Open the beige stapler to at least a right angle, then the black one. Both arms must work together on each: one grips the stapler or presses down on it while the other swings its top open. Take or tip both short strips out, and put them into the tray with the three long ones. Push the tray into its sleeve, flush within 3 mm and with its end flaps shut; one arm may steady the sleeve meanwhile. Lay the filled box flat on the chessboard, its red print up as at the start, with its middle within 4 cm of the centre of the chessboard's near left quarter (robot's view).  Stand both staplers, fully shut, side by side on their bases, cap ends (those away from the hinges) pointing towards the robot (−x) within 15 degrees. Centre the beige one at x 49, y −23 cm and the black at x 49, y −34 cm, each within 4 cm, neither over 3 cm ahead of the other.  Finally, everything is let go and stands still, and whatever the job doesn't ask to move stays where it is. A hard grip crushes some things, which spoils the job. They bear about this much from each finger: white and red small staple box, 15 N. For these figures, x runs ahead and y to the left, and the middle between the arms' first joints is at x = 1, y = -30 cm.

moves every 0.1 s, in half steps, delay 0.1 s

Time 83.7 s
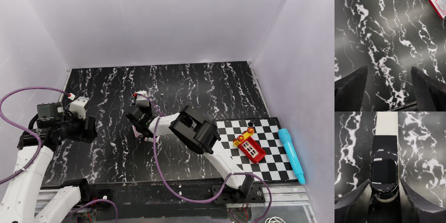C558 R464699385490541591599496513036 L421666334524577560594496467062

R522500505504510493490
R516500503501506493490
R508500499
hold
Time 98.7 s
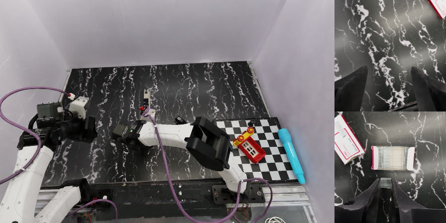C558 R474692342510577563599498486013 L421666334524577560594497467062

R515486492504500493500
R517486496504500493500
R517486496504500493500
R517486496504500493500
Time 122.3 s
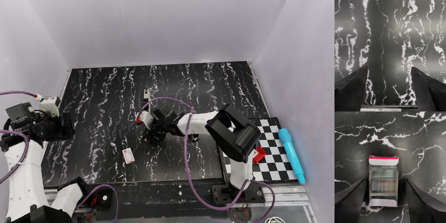C558 R476701342432573512515497599053 L399664334501576565600497502062

R497498500500500500492
R497498500500500500492
R497498500500500500492
R497498500500500500492
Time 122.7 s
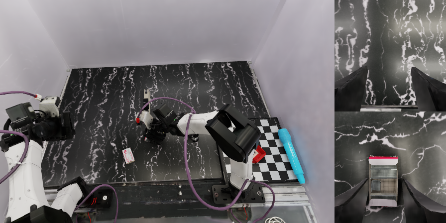C558 R476701342432573512515497599042 L399664334501576565600497502062

R497498500500500500492
R499498502500500500492
R499498502500500500492
R499498502500500500495
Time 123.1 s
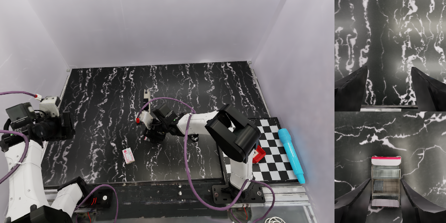C558 R476700342432573512515497599037 L399664334501576565600497502062

R500498500500500500495
R501500498500500500506
hold
R501490498
R501478498
R503462490
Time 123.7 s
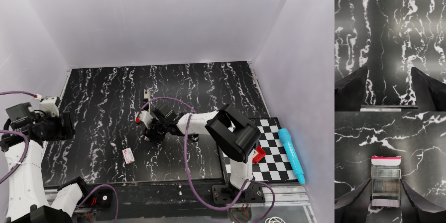C558 R476700342433573512515498599037 L399664334501576565600497502062

R504446483
R508446454
R509448431
R512464431
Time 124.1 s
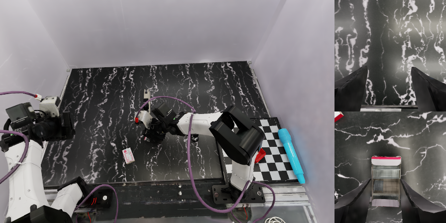C558 R475694338432572512514497599037 L399664334501576565600497502062

R522490419
R525502422
R526506430
R516500435
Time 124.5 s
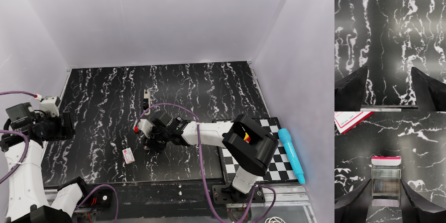C558 R478695324434575509513499599037 L399664334501576565600497502062

R511496451503504505500
R511500459505506507500
R509498474503506505500
R506504487503506505500
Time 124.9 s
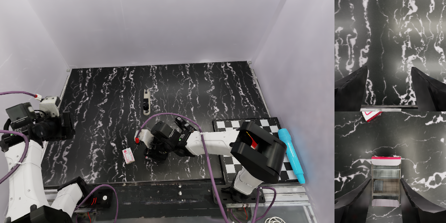C558 R480696316434575510513498599037 L399664334501576565600497502062

R501508496505504507500
R503510497505504507500
R504514495503502505500
R504516498
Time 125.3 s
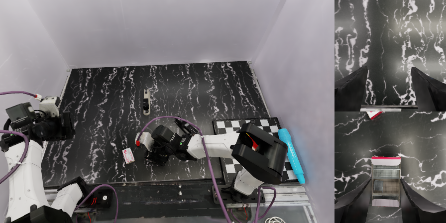C558 R480697315434574511514498599037 L399664334501576565600497502062

R503516500
R504522501
R506526500
R506526500
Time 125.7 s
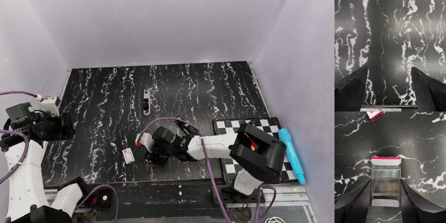C558 R479698316433573512515497599037 L399664334501576565600497502062

R507520498
R506514500
R506508500
R507508498
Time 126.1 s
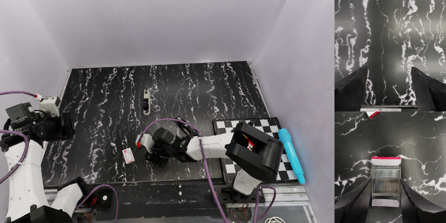C558 R479699316432573512515497599037 L399664334501576565600497502062

R508510499
R510510498
R507508498
R504504501
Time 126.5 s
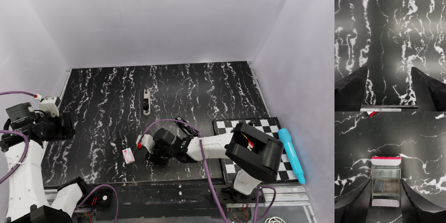C558 R480701315432573512515497599037 L399664334501576565600497502062

hold
hold
hold
R502500501500500500520
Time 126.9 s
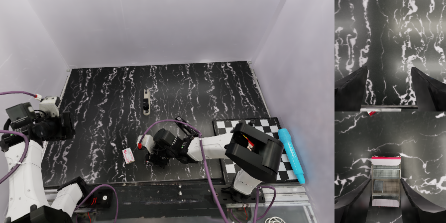C558 R480701315432572512515497599037 L399664334501576565600497502062

R502500501501500498520
R500500500501500498517
hold
hold
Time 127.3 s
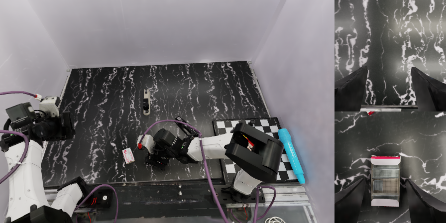C558 R480701316432572513515497599056 L399664334501576565600497502062

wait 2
R500486497
R500474497
R504452501
R509432505
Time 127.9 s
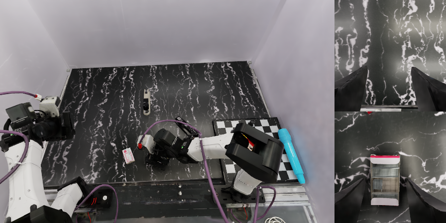C558 R481701315434574513515497599056 L399664334501576565600497502062

R524426524500508503500
R547434538500516503500
R566454546498522499500
R577466545495528496500
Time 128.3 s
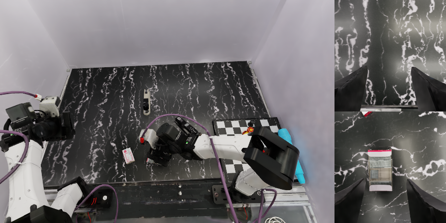C558 R485690320433572519522496597056 L399664334501576565600497502062

R582476539495532493500
R573486529495530493500
R579490531495534493507
R581490535492538493507
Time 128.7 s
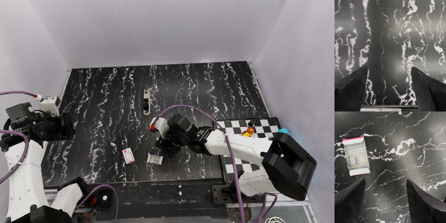C558 R494686327436572528536495593058 L399664334501576565600497502062

R572494530492534493505
R573492534494538495500
R576492534494538495500
R566494528494534495500
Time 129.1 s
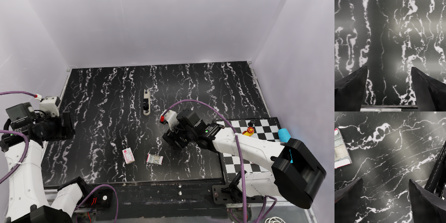C558 R503684334443573537551496586063 L399664334501576565600497502062

R573494531495536496500
R569496527494532498500
R567496529494532498500
R555500521494526498500
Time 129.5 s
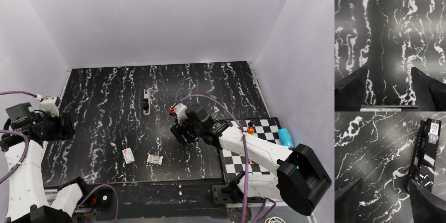C558 R513682341451574546565496576063 L399664334501576565600497502062

R544504514494518498500
R536504513496512499500
R535502514497510500500
R531502510498508499500
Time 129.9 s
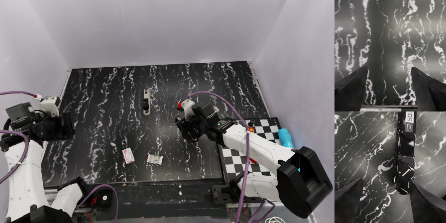C558 R519683344457575549572496569063 L399664334501576565600497502062

R522502505
R519504503497502500500
R521504503
R521504503497502500500
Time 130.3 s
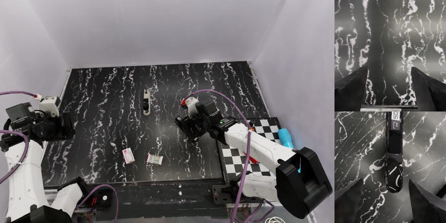C558 R522683346459575551575496566063 L399664334501576565600497502062

R516504500
R510504495
R505504494
R504506493
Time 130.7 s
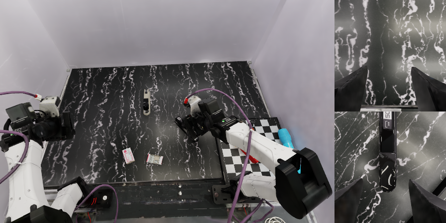C558 R523683347459575552576496565063 L399664334501576565600497502062

R504504493
R504504493
R504504493
R502504494
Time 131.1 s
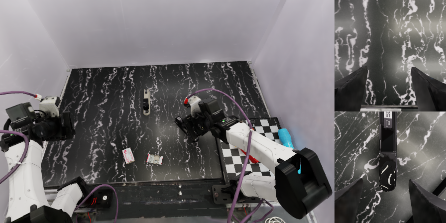C558 R523683347459576551575497566063 L399664334501576565600497502062

R501502496
hold
hold
hold
